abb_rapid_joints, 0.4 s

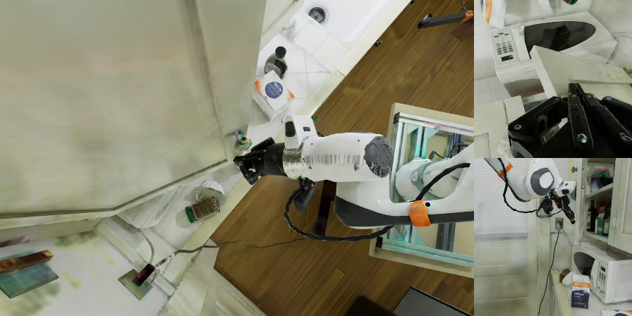R joints -16 -11 26 -136 2 169 36, 623 107 457, 66 6 -75, 32 88 36, 0. Camera 612 209 1201, 3 -14 -99, -98 -21 1
MoveAbsJ [-16.4,-10.9,26.3,-136.1,2.0,168.5,36.1], vmax, fine, tool0;
g_MoveTo 0.0;

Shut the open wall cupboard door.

MoveAbsJ [-22.2,-1.0,25.7,-127.3,-8.6,169.5,38.5], vmax, fine, tool0;
